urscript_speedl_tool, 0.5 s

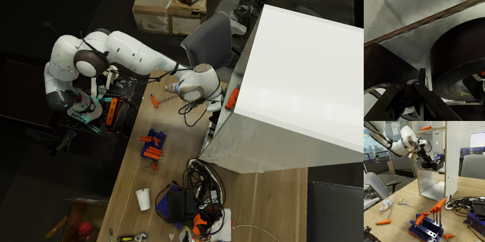R 222 919 283, 41 81 -41, 72 -1 70, 50. Camera 1271, 0 95 30, 100 0 0

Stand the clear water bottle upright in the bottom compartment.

speedl(in_tool([0.000, -0.001, -0.006, 0.00, 0.00, 0.00]), a=5)
rq_move(101)
